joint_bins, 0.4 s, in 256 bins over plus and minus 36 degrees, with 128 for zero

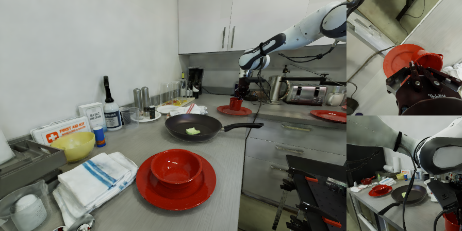R joints -60 32 14 -86 -5 118 1, 469 -525 112, 4 3 -100, 72 69 5, 5. Camera 419 585 356, 46 -82 -34, -87 -48 -1

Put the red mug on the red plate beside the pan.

130 164 121 178 128 114 158 0
